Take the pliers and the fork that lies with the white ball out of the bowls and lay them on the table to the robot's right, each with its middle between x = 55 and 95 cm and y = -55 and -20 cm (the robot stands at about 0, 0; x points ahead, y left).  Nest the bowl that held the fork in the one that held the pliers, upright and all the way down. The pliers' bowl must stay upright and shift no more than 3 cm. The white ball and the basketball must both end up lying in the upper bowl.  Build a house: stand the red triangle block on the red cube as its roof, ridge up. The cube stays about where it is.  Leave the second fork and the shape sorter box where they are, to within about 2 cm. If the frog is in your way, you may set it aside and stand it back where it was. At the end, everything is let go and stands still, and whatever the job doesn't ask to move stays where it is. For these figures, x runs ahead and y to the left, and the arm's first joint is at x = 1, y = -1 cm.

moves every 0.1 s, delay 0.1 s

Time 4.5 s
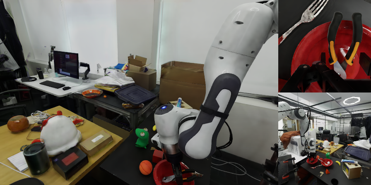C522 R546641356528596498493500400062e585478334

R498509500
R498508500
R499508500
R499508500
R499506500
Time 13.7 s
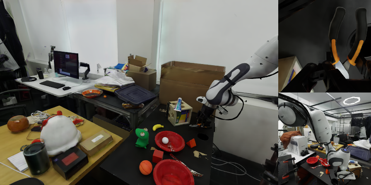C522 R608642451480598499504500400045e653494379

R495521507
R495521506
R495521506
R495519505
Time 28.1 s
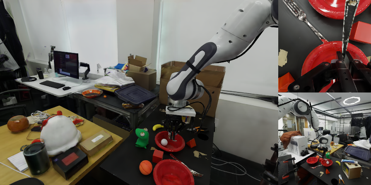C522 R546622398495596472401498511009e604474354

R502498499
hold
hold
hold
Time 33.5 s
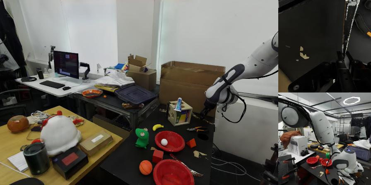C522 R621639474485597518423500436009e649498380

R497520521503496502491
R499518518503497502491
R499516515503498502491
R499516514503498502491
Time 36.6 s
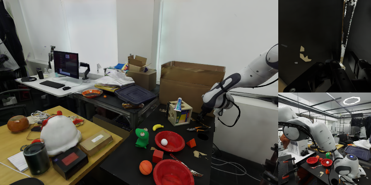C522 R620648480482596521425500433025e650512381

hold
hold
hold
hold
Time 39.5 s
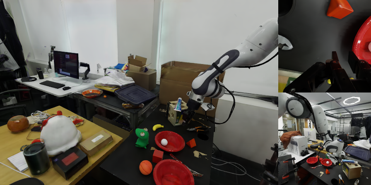C522 R574626435472595486431470434025e639482375

R479501485492503501500
R481503488492503501500
R483505491492503502500
R484507495493503502500
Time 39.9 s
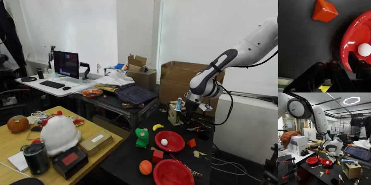C522 R570626429472594481432466435025e638482375

R485510499493503502500
R485511502493503502500
R485512504493503503500
R484512504493503503500
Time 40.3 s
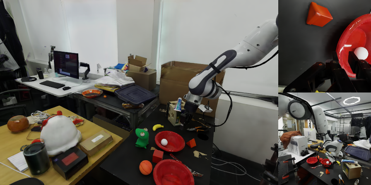C522 R569627426471593476432463437025e638484375

R485510505495503503500
R486507506496503503500
R487505507497503502500
R488503507497503502500
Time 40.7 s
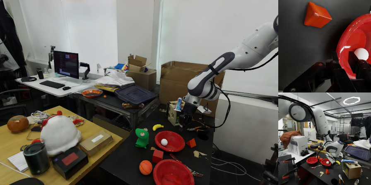C522 R568630426471592474432461438025e637486376

R489502507497503502500
R489502506497503502500
R490503507498502502500
R493502507
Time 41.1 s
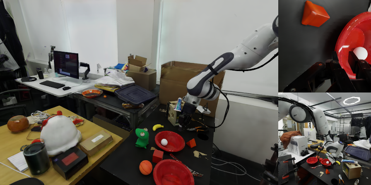C522 R566630426469591473431459440025e637487376

R495501506
R498500503
hold
hold
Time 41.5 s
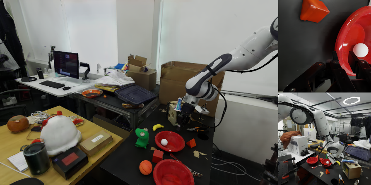C522 R565631428468591472431458441025e637490377

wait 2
R502499500
R502499500
R502499500
R502499500
R502499500
R502499500
R499507497500500499511
R497514495500500499511
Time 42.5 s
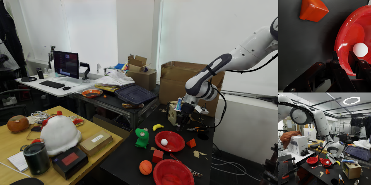C522 R564631428468591472431458441026e637490377

R496516495500500499509
R495520495
R494520497
R494520500
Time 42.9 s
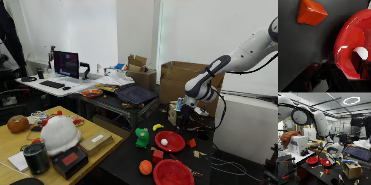C522 R564633425469590471432457441036e636491377

R494518503
R494517504
R494516504
R494516504
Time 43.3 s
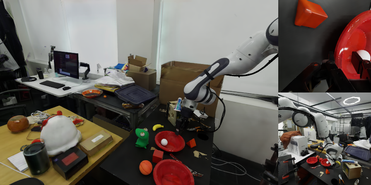C522 R563636424469590470432457441036e635494377

R494516503
R494513504
R495511505
R496509506
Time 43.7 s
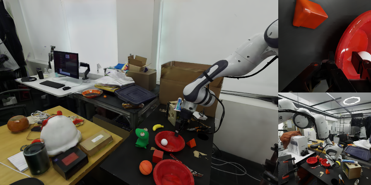C522 R562639423469590470432457441036e634495377

R497508506
R498507506
R498507505
R498507504
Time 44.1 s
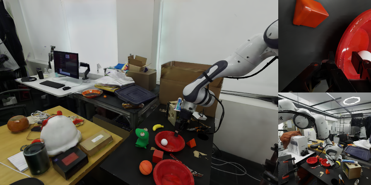C522 R562639424469590471432457441036e634496377

R498505502
R498503502
hold
hold
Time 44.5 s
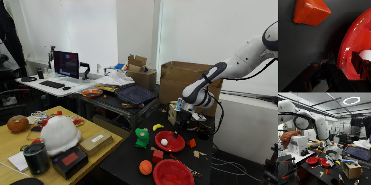C522 R561641425468591472431458441036e633497378

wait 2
R501499499
R501499498
R501499498
R501499498
R501499498
R501499498
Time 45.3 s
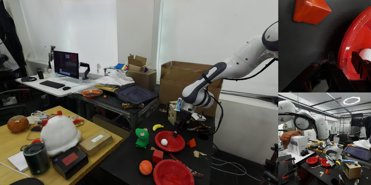C522 R561641425468591473431458441036e633498378

R501499499500500500464
R501499499500500500464
R502499499500500500467
R502499499500500500478
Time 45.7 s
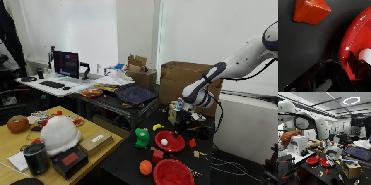C522 R561641425468591473431458441020e633497378

R502499499500500500483
R501499499500500500483
R501489499500500500483
R501479499
R502468499
R502460498
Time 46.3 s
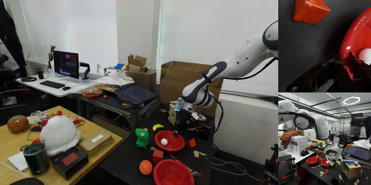C522 R561639425468591473431459441017e633496377

R502458496
R502459494
R502464492
R501468492497499501490
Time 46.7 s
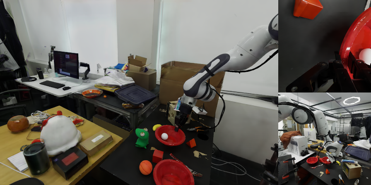C522 R561630427469592475430460440017e634488376

R501477492497500501490
R500484492497500502490
R499489493497500502490
R499492493497500502490
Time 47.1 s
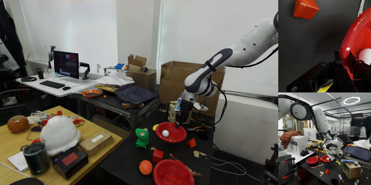C522 R562625426470592475430461440017e634484374

R498492494497500502490
R498492495497500502490
R498492496498500502490
R499494498
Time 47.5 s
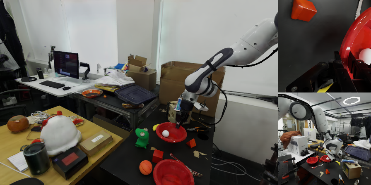C522 R562624425469591474431460441017e635483374

R500497499
R500499499
hold
hold
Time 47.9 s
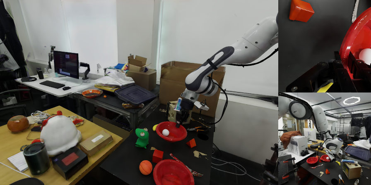C522 R562622425469591473430458441017e636482374

hold
hold
hold
R499491499
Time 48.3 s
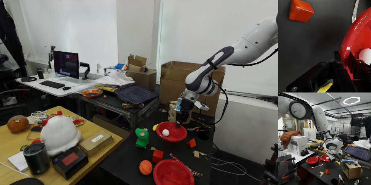C522 R562622424468591473431458441017e636482374

R499481497501500499490
R497479482
R497481467502500497490
R498487465502501497490
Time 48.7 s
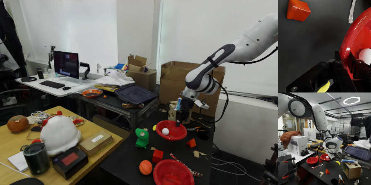C522 R560619422468591473432458440017e636479373

R498494461502502497490
R497499458503503497490
R496501462503503497490
R495502459503503496490
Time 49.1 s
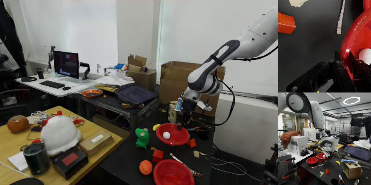C522 R559617410470591472432459439017e635473370

R494502458504503496490
R494500463504503497490
R493500461504503497490
R493500460504503497490
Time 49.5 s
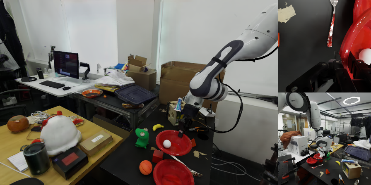C522 R558619397472592473431461438017e632469367

R494500464503503497490
R493500462503503498490
R492500460504503498490
R492500464504503498490
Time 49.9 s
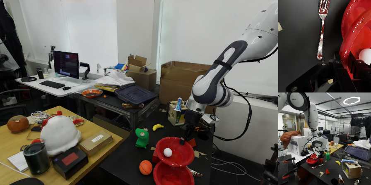C522 R556620385474593474431463438017e629467365

R492505463504503498490
R491508466504503498490
R492509471504503498490
R492514481503503498490
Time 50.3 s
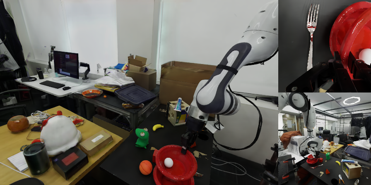C522 R555622372475594476430465438017e625466362

R494517491503503499490
R494520498503503499490
R494521501502503500490
R493520502502503500490
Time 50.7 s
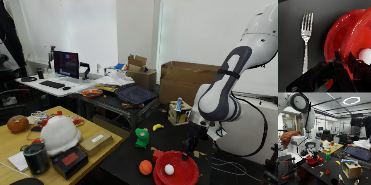C522 R555625367476594477429467437017e622467362

R492518504502502500490
R490518506
R489517507
R488517508
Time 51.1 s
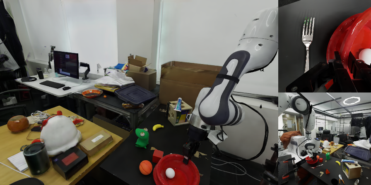C522 R556629366477594477429467438017e621470363

R489516508
R489513508
R489511507
R489509507
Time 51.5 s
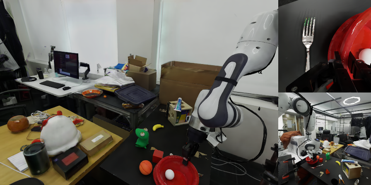C522 R555631366477594476428467439017e620472364

R490508507
R490508507
R491507506
R494506504
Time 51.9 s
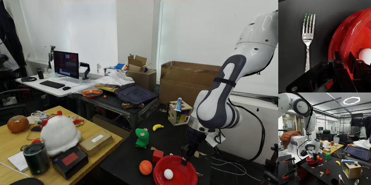C522 R554632367476595478429468438017e619473364

R497503502
hold
hold
hold
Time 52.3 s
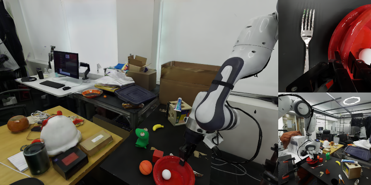C522 R553634368476595479428468438017e617475364

hold
hold
hold
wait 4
R501498500500500500521
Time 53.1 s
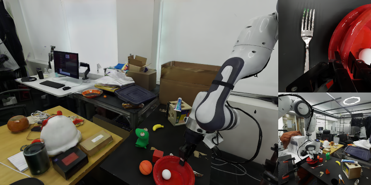C522 R553634368476595479428468438017e618475364

R501498500500500500521
R501498500500500500521
R501498500500500500512
R501498499
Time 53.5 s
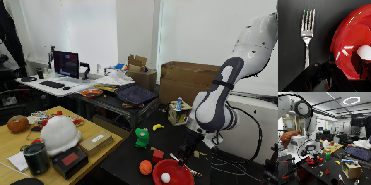C522 R553634368476595479428468438037e618475364

R501499499
R501499498
R501499498
hold
hold
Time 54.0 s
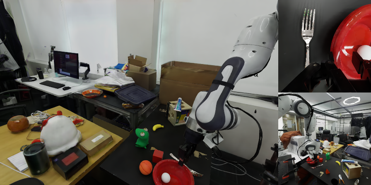C522 R553633368476595479428468438038e618474364

hold
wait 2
R497488502
R495476505500500499500
R482473505502500498500
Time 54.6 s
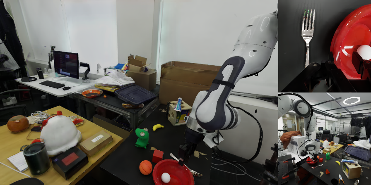C522 R553632369476595480428468438038e617473363

R470475503502500496500
R462481499503500494500
R454490499504499493500
R450496500504499493500
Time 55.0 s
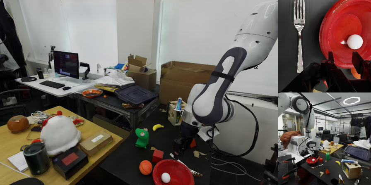C522 R545625369478596482427471438038e614468357

R451500502504500493500
R451503504504500493500
R451505506505500493500
R454507506504500494500
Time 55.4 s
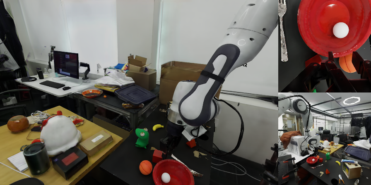C522 R531622369483598486426478437038e602467348

R455511506505499493500
R459516505505499493500
R465518506504499493500
R469521505504499493500
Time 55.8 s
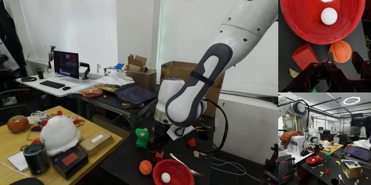C522 R519621369488599491425485436038e594470340

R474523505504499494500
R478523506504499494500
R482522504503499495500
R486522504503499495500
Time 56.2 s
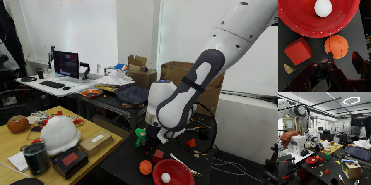C522 R513623369493600495424491436038e589474336

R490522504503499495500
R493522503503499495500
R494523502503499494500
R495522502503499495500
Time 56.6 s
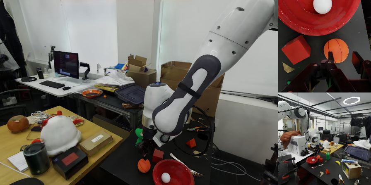C522 R512626370496600497424495436038e586477334

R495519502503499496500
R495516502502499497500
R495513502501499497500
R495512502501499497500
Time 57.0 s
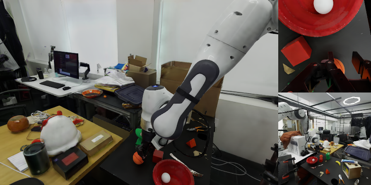C522 R511628370498600499423497436038e584479333

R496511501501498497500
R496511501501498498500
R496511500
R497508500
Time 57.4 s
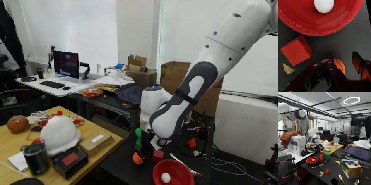C522 R511629370499600499424499435038e583481332

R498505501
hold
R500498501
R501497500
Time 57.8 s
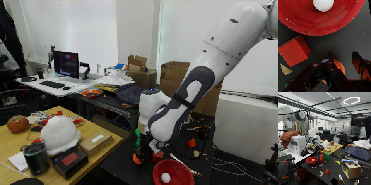C522 R510632371500600500424500435038e582483332

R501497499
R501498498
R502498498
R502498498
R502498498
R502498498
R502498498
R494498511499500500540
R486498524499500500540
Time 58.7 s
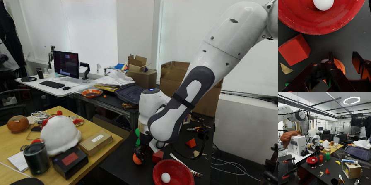C522 R510631371500600500424500435039e582483332

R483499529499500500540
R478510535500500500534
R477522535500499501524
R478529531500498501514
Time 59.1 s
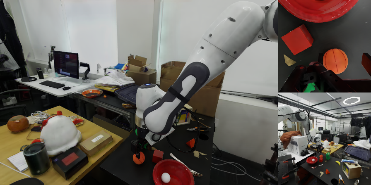C522 R507629377501600499423500436074e583485334

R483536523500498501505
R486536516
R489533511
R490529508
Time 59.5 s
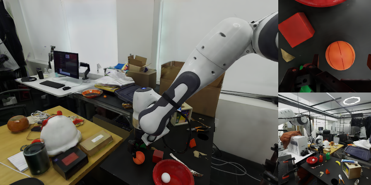C522 R504636383501600499423500436084e581494337

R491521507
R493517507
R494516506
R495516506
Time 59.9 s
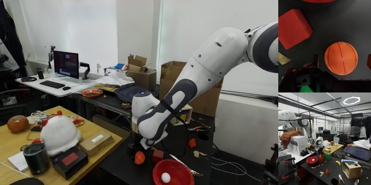C522 R503640383501600500423500436084e580500337

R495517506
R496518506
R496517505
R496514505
